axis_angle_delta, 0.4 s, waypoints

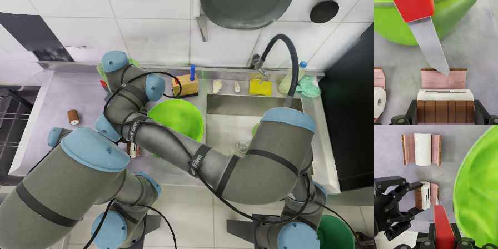R 371 288 442, -26 0 -96, 12 -99 -3, 19. L 323 338 279, 8 -70 -70, -99 -12 0, 65. Camera 62 56 1223, 39 2 -92, 6 -100 0

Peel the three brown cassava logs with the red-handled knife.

right position: -0.1 1.8 0.6; rotation: 0.99 0.10 -0.08 4.3; gripper: 0.0
left position: 0.0 0.0 0.0; rotation: 0.84 -0.54 0.00 0.1; gripper: 2.4
